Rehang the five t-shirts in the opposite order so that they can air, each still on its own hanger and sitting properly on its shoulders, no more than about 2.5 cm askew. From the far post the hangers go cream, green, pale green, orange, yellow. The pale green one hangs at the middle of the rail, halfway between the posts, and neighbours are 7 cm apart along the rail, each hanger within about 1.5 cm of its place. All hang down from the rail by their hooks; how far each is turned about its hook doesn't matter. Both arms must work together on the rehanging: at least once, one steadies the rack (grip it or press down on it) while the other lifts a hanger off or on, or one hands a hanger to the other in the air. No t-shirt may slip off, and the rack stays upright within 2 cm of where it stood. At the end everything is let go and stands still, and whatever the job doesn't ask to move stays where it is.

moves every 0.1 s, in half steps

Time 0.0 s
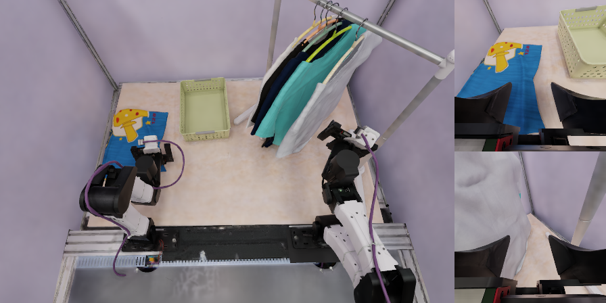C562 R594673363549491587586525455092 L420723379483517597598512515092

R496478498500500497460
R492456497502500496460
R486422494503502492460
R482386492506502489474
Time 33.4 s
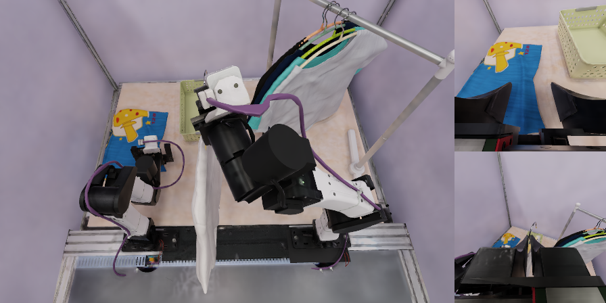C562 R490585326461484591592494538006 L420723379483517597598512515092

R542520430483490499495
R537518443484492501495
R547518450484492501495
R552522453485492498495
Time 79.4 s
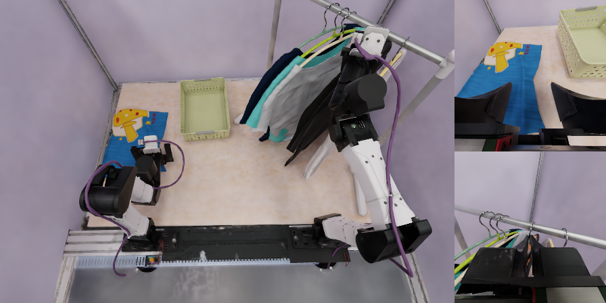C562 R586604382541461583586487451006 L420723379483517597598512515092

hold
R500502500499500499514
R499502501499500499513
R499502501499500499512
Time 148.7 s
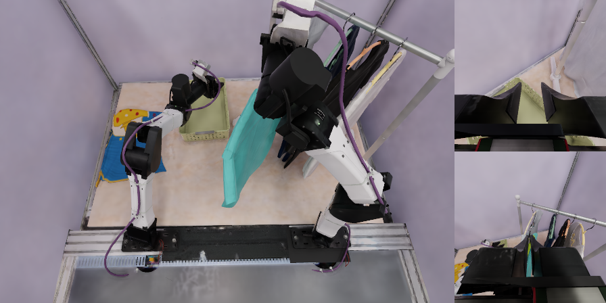C562 R532588366529491595596499471006 L489692439565503576576501435046

R538502581508524491495
R522506564505516490495
R513516569505508485495
R513520574507502481495
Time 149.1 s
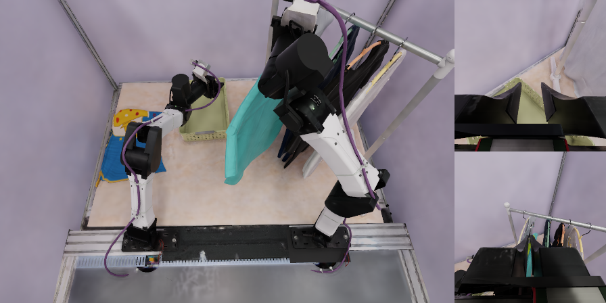C562 R539587375538486591592500461006 L489692439565503576576501435046

R524520581510500481495
R528514564508500485495
R529506544511494488495
R525500528513490491495
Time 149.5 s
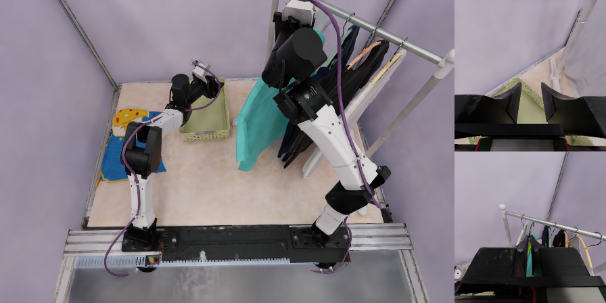C562 R544591386538480590591493460006 L489692439565503576576501435046

R527502524513488491495
R528498523513490494495
R524496518513490496495
R515498514511490498495
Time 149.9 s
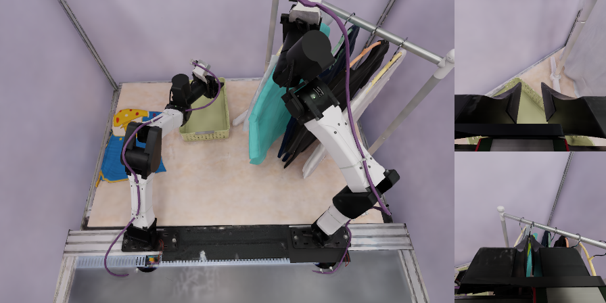C562 R548592390534475591592491463006 L489692439565503576576501435046

R511502512510490499495
R511502509508492500495
R514502509508494500495
R515502508508494500495
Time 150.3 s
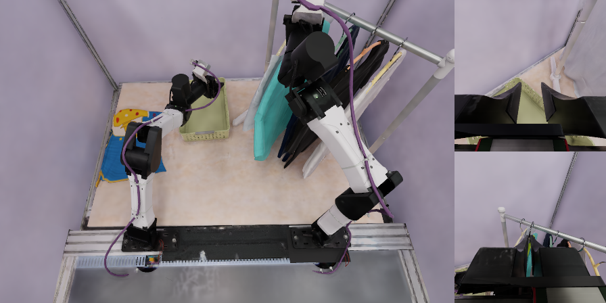C562 R549593393530472591594490466006 L489692439565503576576501435046

R514500504507496502495
R510498499505498503495
R506496495505498503495
R505496493
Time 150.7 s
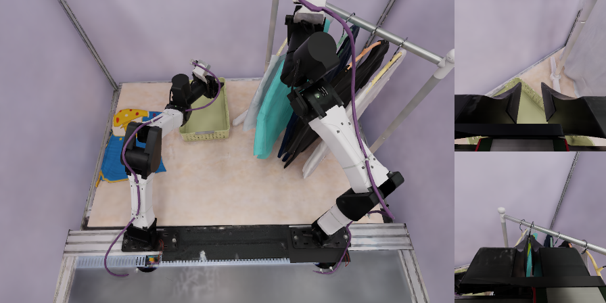C562 R550593394528471591594490468006 L489692439565503576576501435046

R506498492
R509498492
R507498493
R506496495
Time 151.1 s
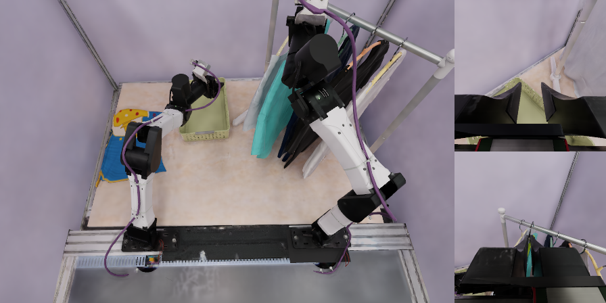C562 R550592393528470591594491468006 L489692439565503576576501435046

R504498499
hold
R500506503
R500506503
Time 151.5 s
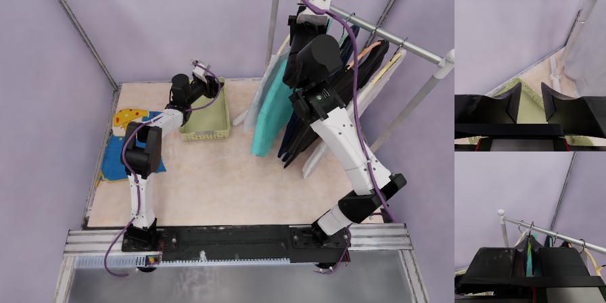C562 R551592393529469591594492468006 L489692439565503576576501435046

R499504501
hold
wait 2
R508502512504504496495
R516502524509508492495
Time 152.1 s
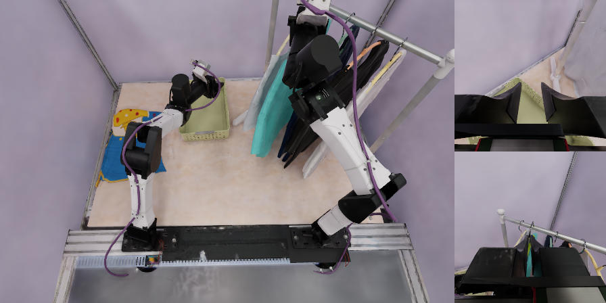C562 R551593393529469590594492467006 L489692439565503576576501435046

R527504540510510491495
R533504551509508489495
R528514555506504492495
R518530559502500490495
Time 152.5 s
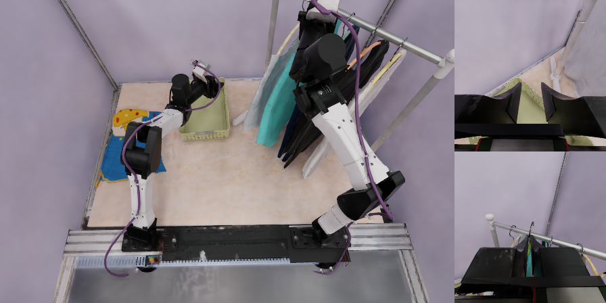C562 R559592398534464587592493461006 L489692439565503576576501435046

R505542554500496492495
R497546548500496492495
R491536538502494496495
R491530529503496497495
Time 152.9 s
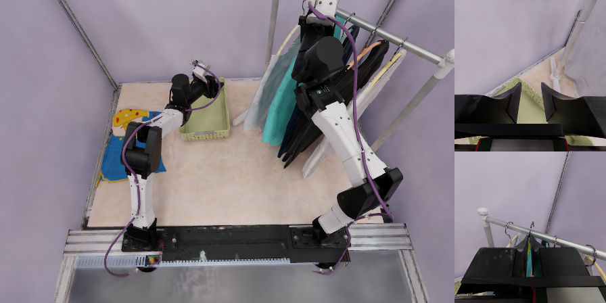C562 R561598403533463587592490461006 L489692439565503576576501435046

R492524524503496497495
R496526522
R496520520
R496518517
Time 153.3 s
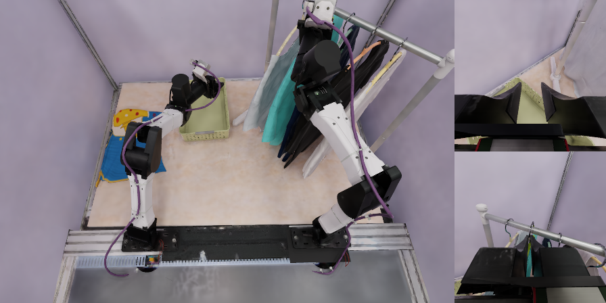C562 R561601405532463587592489462006 L489692439565503576576501435046

R496516514
R498520515504498499495
R498522515
R499514511
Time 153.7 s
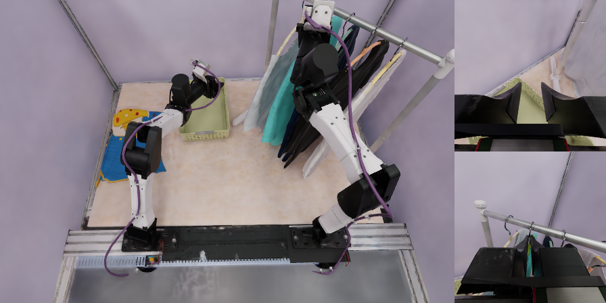C562 R562604406532462587592489462006 L489692439565503576576501435046

R498504507
R497502505
R497502505
R497502505
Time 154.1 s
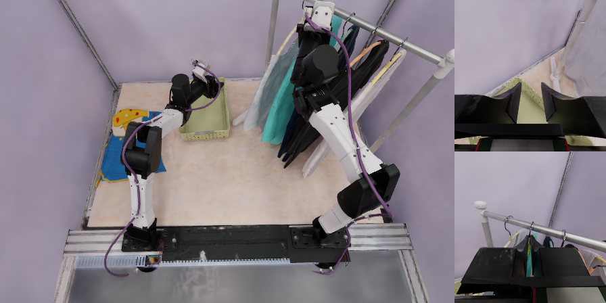C562 R562604406531461587592490462006 L489692439565503576576501435046

R497504505
R497504505
R498506507
R498506507
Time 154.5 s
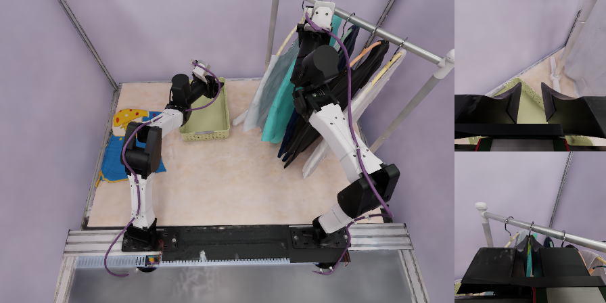C562 R562603406531460586592490462006 L489692439565503576576501435046

R498506507
R497506505
R497506505
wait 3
R500502500499500499514
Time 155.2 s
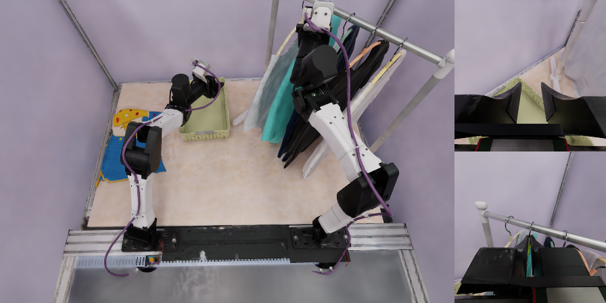C562 R561604407531460586592490462006 L489692439565503576576501435046

R500502500499500499513
R500502500500500500512
R501506501
R501508501
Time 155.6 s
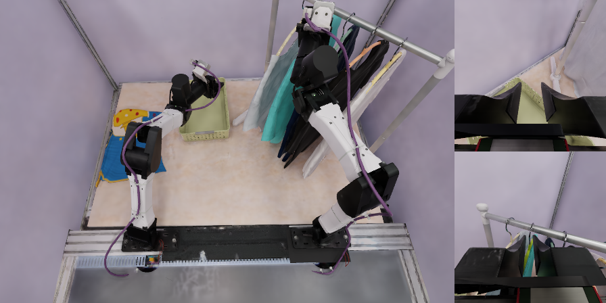C562 R561603406530459586592490463018 L489692439565503576576501435046

R501508501
R501508501
R494506481
R485504462
R480496435496506501500
R478474407498510504500
